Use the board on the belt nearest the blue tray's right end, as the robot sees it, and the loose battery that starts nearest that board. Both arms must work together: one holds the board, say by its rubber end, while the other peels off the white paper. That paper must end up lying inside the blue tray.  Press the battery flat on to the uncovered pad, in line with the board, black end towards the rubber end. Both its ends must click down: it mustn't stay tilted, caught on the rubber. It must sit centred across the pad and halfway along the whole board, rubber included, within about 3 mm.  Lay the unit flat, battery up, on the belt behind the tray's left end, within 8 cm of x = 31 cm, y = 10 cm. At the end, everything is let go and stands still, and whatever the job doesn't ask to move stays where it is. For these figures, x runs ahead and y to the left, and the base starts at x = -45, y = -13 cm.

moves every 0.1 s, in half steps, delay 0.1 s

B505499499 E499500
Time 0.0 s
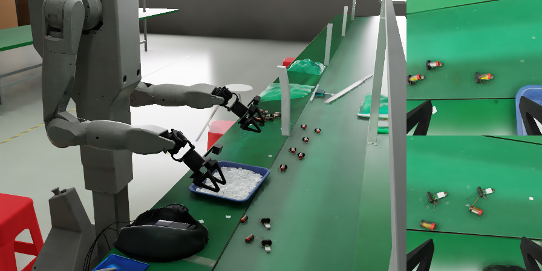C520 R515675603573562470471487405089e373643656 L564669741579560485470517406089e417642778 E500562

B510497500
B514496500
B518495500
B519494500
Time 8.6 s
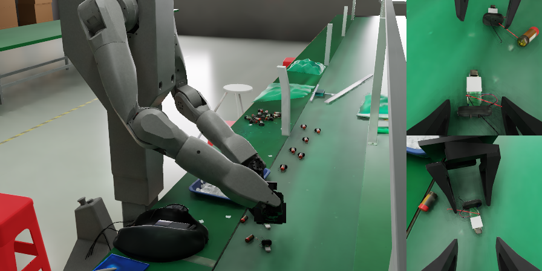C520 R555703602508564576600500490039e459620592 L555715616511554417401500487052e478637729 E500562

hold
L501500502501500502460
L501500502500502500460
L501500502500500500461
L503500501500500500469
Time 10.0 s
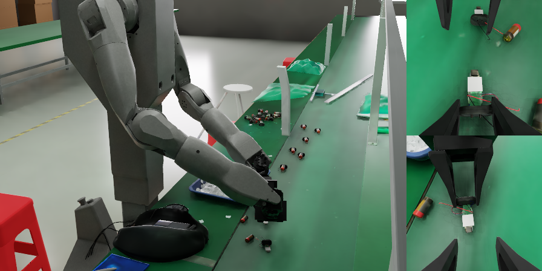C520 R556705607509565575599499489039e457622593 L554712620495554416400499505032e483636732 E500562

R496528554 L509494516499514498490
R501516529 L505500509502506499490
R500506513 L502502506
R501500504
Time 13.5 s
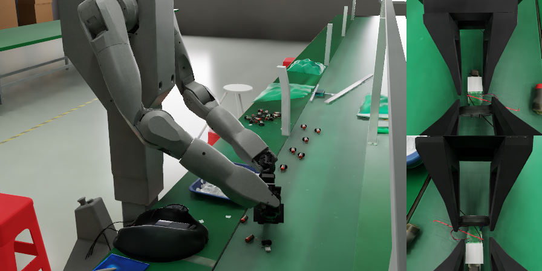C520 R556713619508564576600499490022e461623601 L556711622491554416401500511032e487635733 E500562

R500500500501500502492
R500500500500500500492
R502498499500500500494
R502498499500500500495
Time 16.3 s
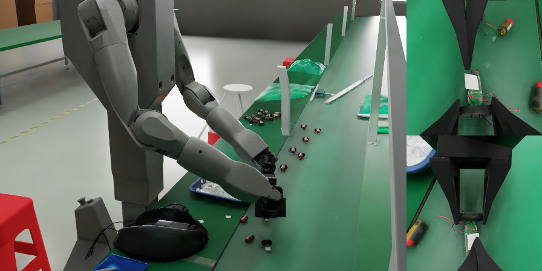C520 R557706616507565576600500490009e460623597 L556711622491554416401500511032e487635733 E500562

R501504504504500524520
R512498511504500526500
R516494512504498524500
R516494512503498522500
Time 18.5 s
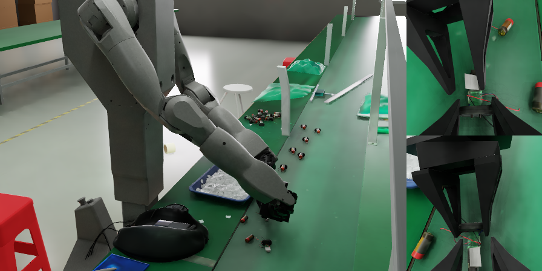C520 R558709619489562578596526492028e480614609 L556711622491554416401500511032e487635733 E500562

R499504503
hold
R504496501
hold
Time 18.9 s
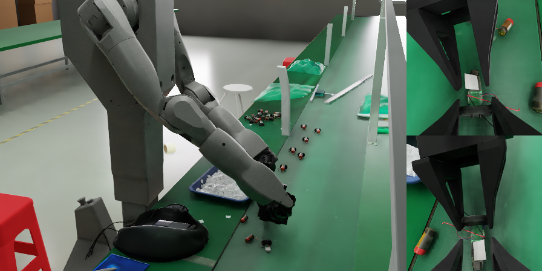C520 R557710619489562578596528491028e481614609 L556711622491554416401500511032e487635733 E500562

hold
hold
hold
hold
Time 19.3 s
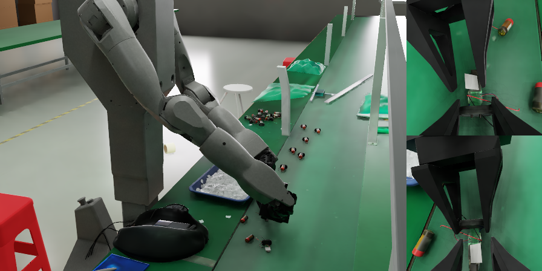C520 R557710619489562578596527492028e481614609 L556711622491554416401500511032e487635733 E500562

hold
R497502499
R497504499
R497504499e510492505
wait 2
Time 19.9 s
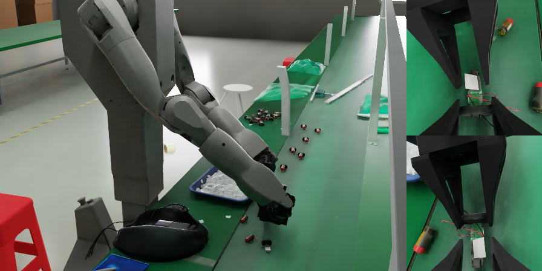C520 R556711618490562578596528490028e481614609 L556711622491554416401500511032e487635733 E500562

R500500506
R499500504
hold
hold
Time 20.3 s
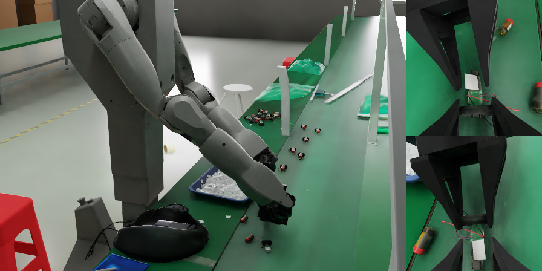C520 R556711619489562578596528491028e481614609 L556711622491554416401500511032e487635733 E500562

hold
R502498499
hold
R504496501
R504494501
R504496499
Re504496501
hold
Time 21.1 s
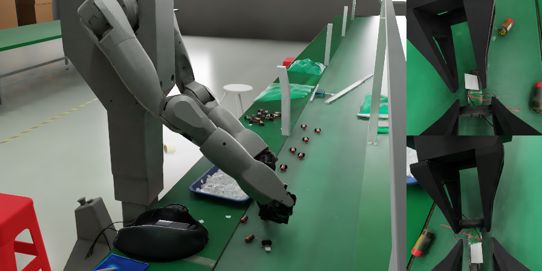C520 R557710619490562578596527491028e481613610 L556711622491554416401500511032e487635733 E500562

hold
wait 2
R502496499
R502496499
R499498498500500500495
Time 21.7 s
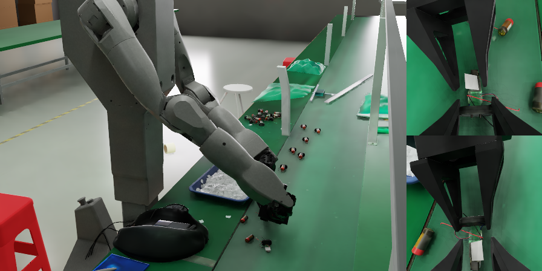C520 R557710619490562578596527491028e481613610 L556711622491554416401500511032e487635733 E500562

R497500499499500503495
R498500501499500503494
R498500501500500500494
R497500499500500500494
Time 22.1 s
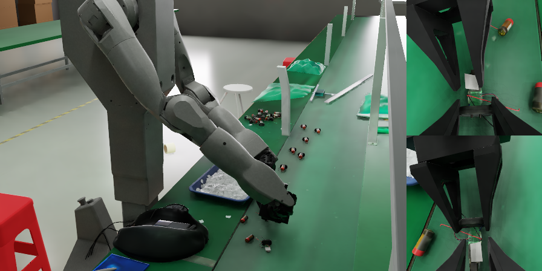C520 R557710619489562578596527491021e481613610 L556711622491554416401500511032e487635733 E500562

R499500498500500500494
R497504497501500502494
R497502499500500500495
R504496501500500500495e497502497
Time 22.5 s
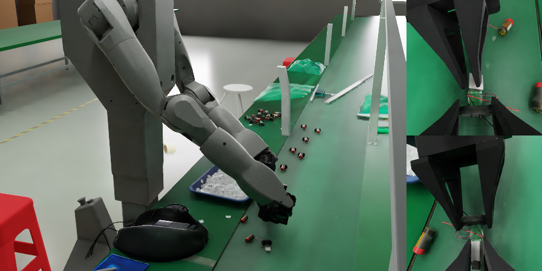C520 R556711618489562578595528491011e482613610 L556711622491554416401500511032e487635733 E500562

R508492506501500497495
R501500496498500501495
hold
R497502497
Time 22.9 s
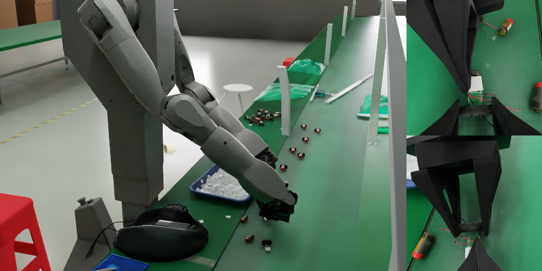C520 R558709620489562578596527492000e481613609 L556711622491554416401500511032e487635733 E500562

R497502499
R499500498500500500507e501500504
hold
R499500504
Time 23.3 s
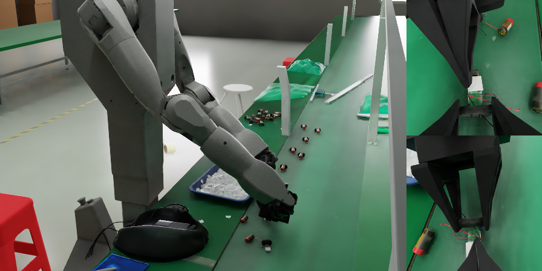C520 R558709618489563577596527491000e481613609 L556711622491554416401500511032e487635733 E500562

R497502505
hold
hold
hold
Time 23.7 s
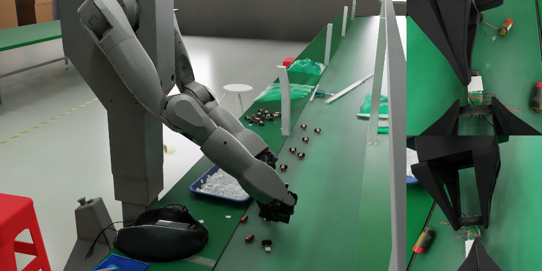C520 R558709618489562577596528491000e481613609 L556711622491554416401500511032e487635733 E500562

hold
R498500501501498491536
R497498497501496483536
R490500495499494477526
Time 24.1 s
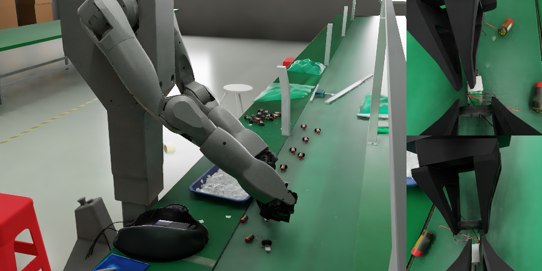C520 R559708621491562578597522494030e477615607 L556711622491554416401500511032e487635733 E500562

R483502480496494476506
R480504477497496478500
R486502483498496480500
R493500490499496484500
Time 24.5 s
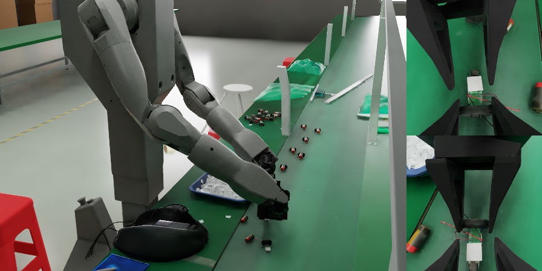C520 R556709619498564577600506497035e467621602 L556711622491554416401500511032e487635733 E500562

R495498491499496485500
R498498492499498492500
R498498494
R499498492
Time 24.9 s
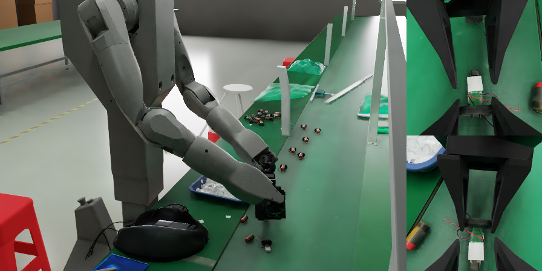C520 R556709619501564577600500499035e463622601 L556711622491554416401500511032e487635733 E500562

R501498491
R500500494
R499500492
R502498493
R501498496
hold
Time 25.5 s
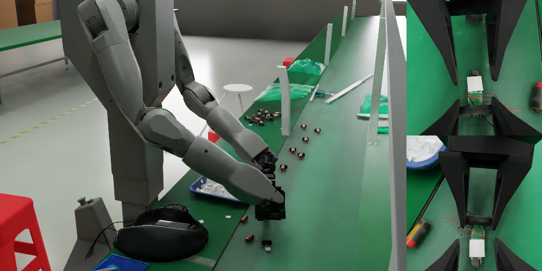C520 R555709618501564577600500499035e463622600 L556711622491554416401500511032e487635733 E500562

hold
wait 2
R504508505500506500500
R505516509500510500500
R500520513501506502500
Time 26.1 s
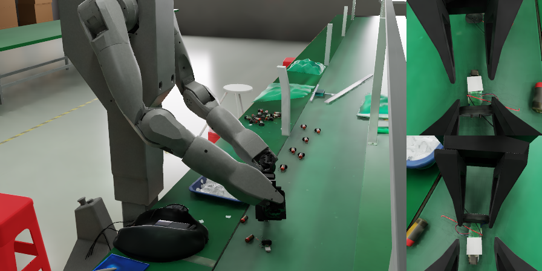C520 R557709617504564577600499495035e463622600 L556711622491554416401500511032e487635733 E500562

R494522514
R497512511
R502502512
R502498508
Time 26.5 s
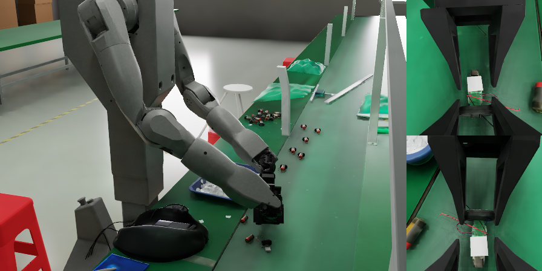C520 R555713618504564576600501494035e463623602 L556711622491554416401500511032e487635733 E500562

R502498506
R502498506
R502498506
R504498505
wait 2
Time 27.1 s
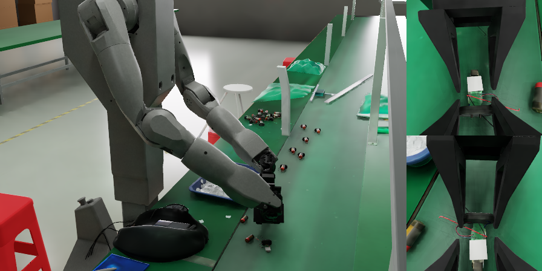C520 R556713619504564577600501495035e463623602 L556711622491554416401500511032e487635733 E500562

hold
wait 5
R497500499500502500495
R499500498500502500495
R497502499500500500492
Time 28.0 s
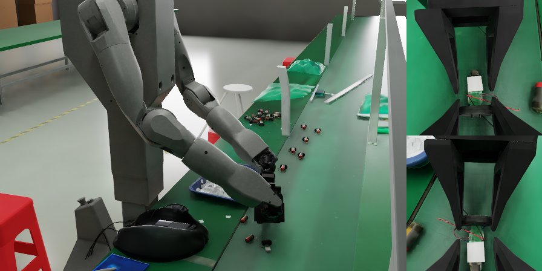C520 R556712619504564577600500495032e463623602 L556711622491554416401500511032e487635733 E500562

R498502501500500500492
R497502499500500500492
R498500501500500500492
R500500500500500500492
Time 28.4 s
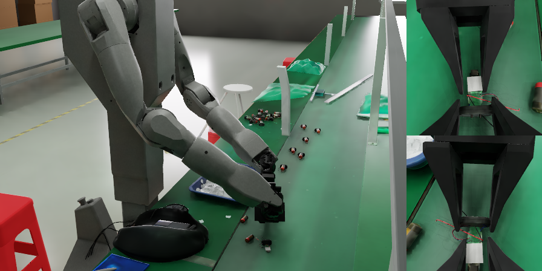C520 R556712619504564577600500495020e463623602 L556711622491554416401500511032e487635733 E500562

R500500500500500500492
R500500500500500500494
R500500500500500500495
R500500500500500500495
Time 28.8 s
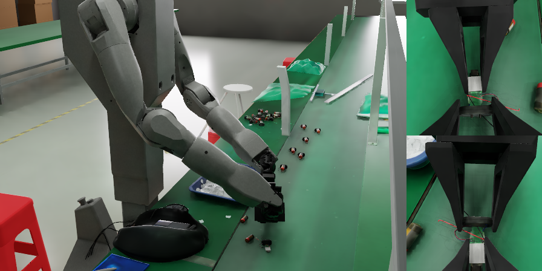C520 R556712619504564577600500495015e463623602 L557711622491554416401500510032e487635733 E500562

R500496500500500500506
R502494499
R500494500
R500494500
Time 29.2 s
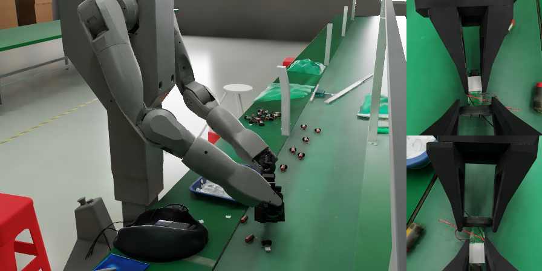C520 R556712620504564577600500495015e463623602 L556711622491554416401500511032e487635733 E500562

R500492500
R500492500
R498496501
R496500499
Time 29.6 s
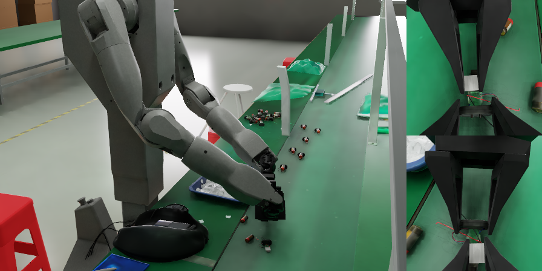C520 R557710620504564577600499495015e463623601 L556711622490554416401500511032e487635733 E500562

R495502497
R495502497
R497500497
hold
hold
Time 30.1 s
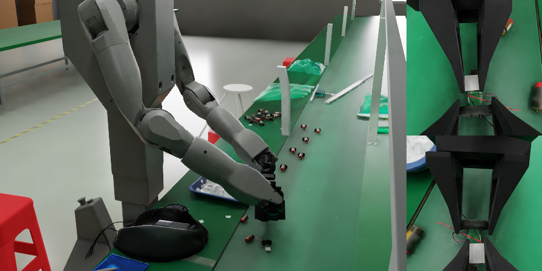C520 R557710620504564577600500495015e462623601 L556711622490554416401500511032e487635733 E500562

hold
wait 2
R500490500
R500480500
R499474490
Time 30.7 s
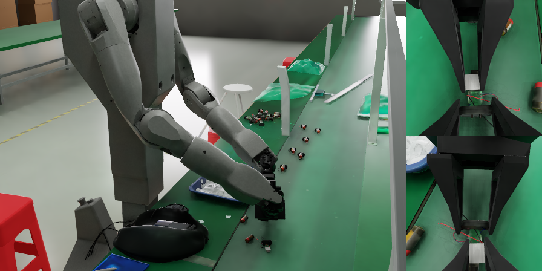C520 R557708620504564577600500495015e461623600 L556711622490554416401500511032e487635733 E500562

R497474478
R496484480
R497494490
hold
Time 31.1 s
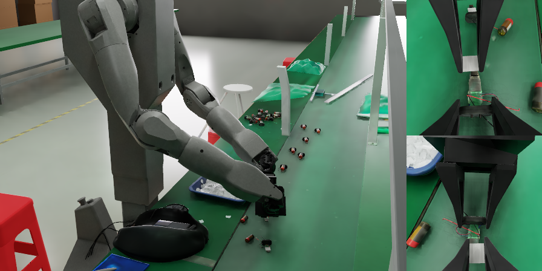C520 R556705616505564576600499494015e459623598 L556711622490554416401500511032e487635733 E500562

hold
hold
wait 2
R482494495
R463488491
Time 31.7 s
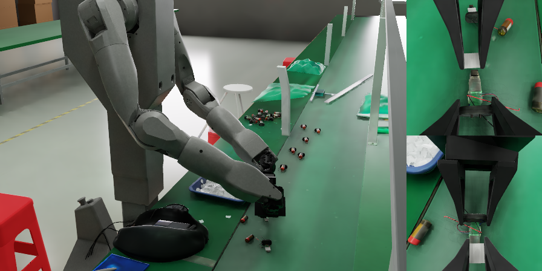C520 R556705617505564577600499494015e457624597 L556711622490554416401500511032e487635733 E500562

R434490490500502500500
R414494482
R403504498497508503500
R428508511499508503500
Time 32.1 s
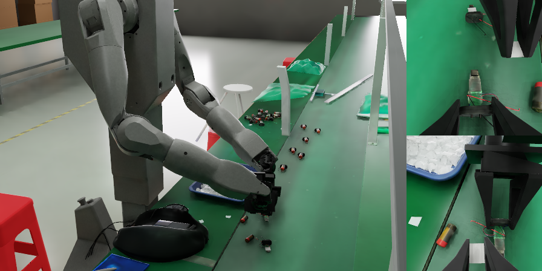C520 R545701617506564577600499493015e443626592 L556711623491554416401500511032e487635733 E500562

R426506526500508500500
R445502524500506500500
R442498548500508500500 L500506500
R458504533498508501500 L500504500
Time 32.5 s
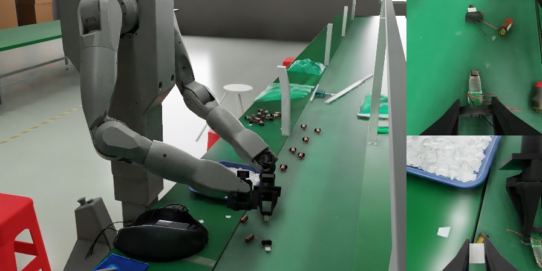C520 R533701623510564576599500486015e425629589 L556712623490554416401500511032e487635733 E500562

R445504551500510500500 L500508500
R461506536498508501500 L499504498
R460502572500510500500 L499504496
R462506598501516502500 L501506496
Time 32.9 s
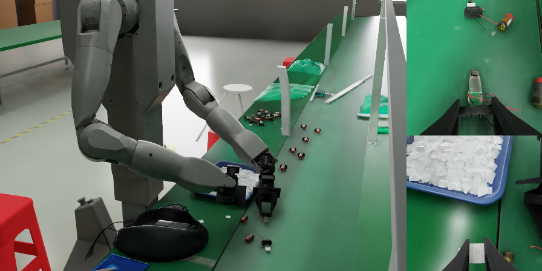C520 R525702632516565575598500479015e414631591 L556713623490554417401499511032e488635732 E500562

R464502629502512499500 L501508496
R461512641503506501500 L501508496
R476514634 L503502495
R488508619 L501498496
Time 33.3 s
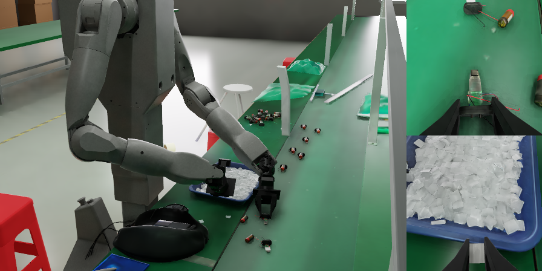C520 R519704653519565574597501474015e407634598 L555715623490554417401499511032e488634731 E500562

R493514590 L501498496
R497518570
R501526542
R500532525 L501498497
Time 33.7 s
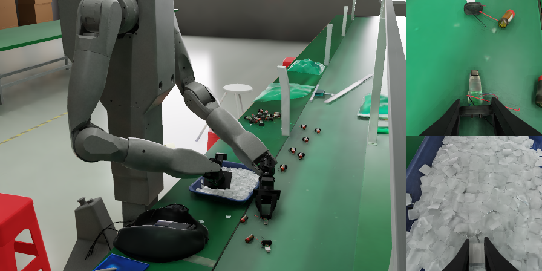C520 R517706670520564574597500474015e406637606 L556715623490554416401499511032e488634731 E500562

R499522511
R503508503
R504500501
R504500501
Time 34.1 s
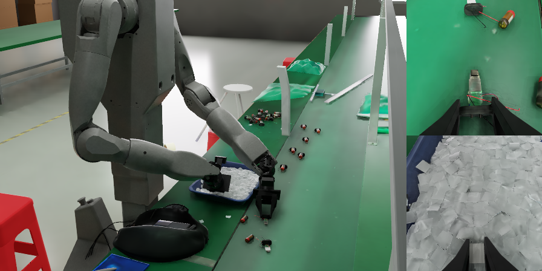C520 R517710673520564574596501473015e407638609 L556715623490554416401499511032e488634731 E500562

R506498500
R504498501
R504498501
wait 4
R500500500500500500520
R500500500500500500520
R500500500500500500513
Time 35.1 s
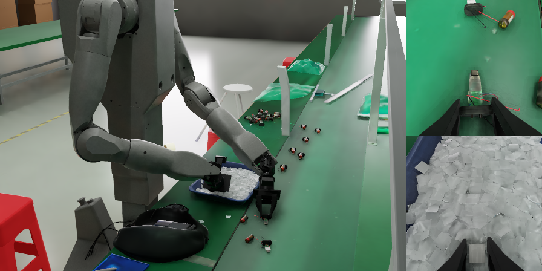C520 R517710673520564574596501473033e407638609 L556715623490554416401499511032e488634731 E500562

hold
hold
hold
R505490482
R509480463
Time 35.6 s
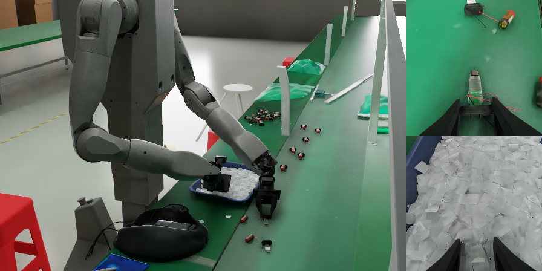C520 R517710673520564574596501473034e407638608 L556715623490554416401499511032e488634731 E500562

R516470438500502500500
R520466418498504501500
R528476390497512499500
R532488376498520501500
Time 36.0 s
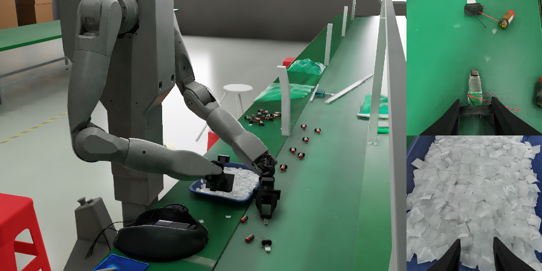C520 R521704662523563574596500471034e407636604 L556715623490554416401499511032e488634731 E500562

R531498368498524501500
R528506367499526503500
R528504373499524503500
R526504380499522503500
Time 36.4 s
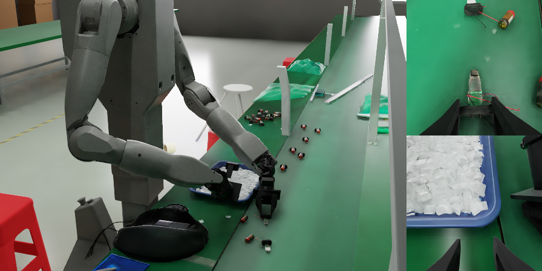C520 R528703637535564569589500455034e406634598 L556715623490554416401499511032e488634731 E500562

R522512413500518500500
R521518441500512500500
R513528477
R511532501
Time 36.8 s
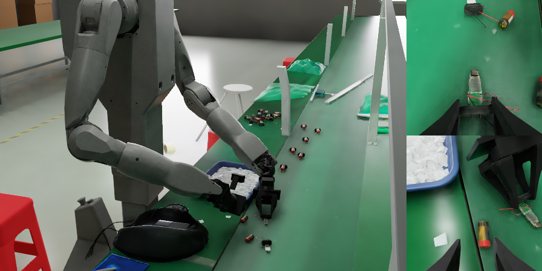C520 R532707619542565564584500445034e408633596 L556715623490554416401499511032e488634731 E500562

R508520512
R503506510
hold
R501498497
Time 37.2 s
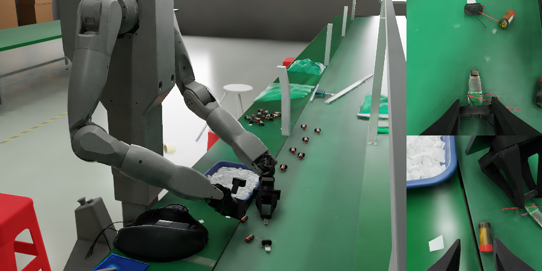C520 R533710622541564565584501446034e411634597 L556715623490554416401499511032e488634731 E500562

R501500496
R501500496
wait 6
R512510498500496500500
R522520497500492500500
R523524501
R519520515
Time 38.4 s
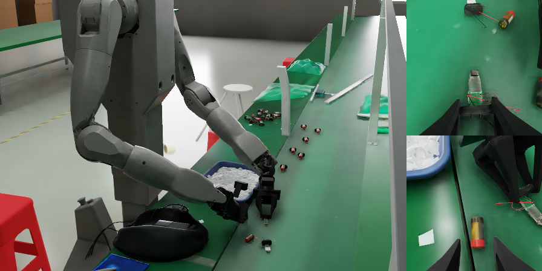C520 R535712619540565565585500447034e414634597 L556715623490554416401499511032e488634731 E500562

R507520521
R501522516
R499514509
R497506503
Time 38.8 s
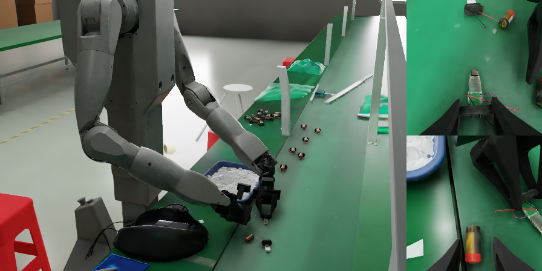C520 R537716622539564566586500448034e418634599 L556715623490554416401499511032e488634731 E500562

hold
hold
R499500503500500500467
R499500503500500500467
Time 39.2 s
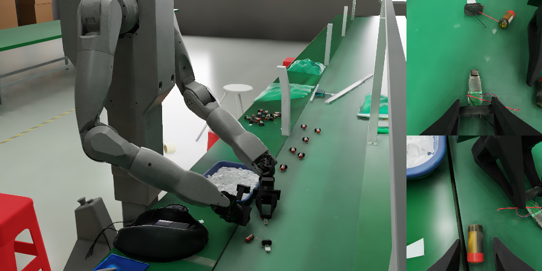C520 R536716622539564566586501448020e418634599 L556715623490554416401499511032e488634731 E500562

R499502503500500500481
R499500503500500500486
R498500501500500500486
R500500500500500500486
R500488500
R500476500
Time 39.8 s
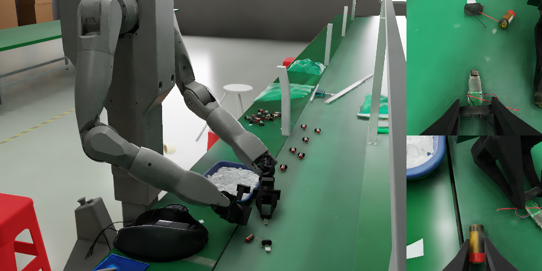C520 R537716622539564566586500448015e418634599 L556715623490554416401499511032e488634731 E500562

R501462502
R495460497
R492476494
R492492496
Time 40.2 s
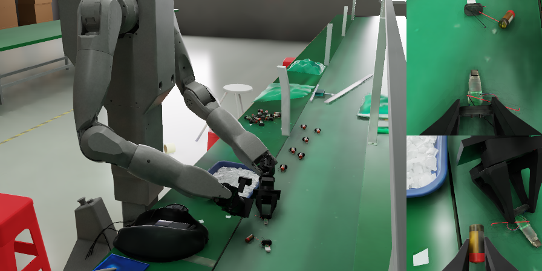C520 R538708623540564566586499448015e416634598 L556715623490554416401499511032e488634731 E500562

R493502498
R493504498
R493504498
R494502500
R496502499
hold
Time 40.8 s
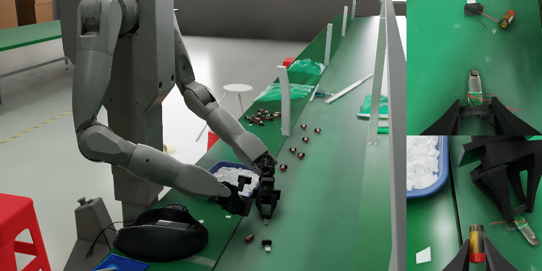C520 R538708623540564566586499448015e415634597 L556715623490554416401499511032e488634731 E500562

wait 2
R502484487
R504468473500498500490
R514464451499482498490
R525468435497468499490
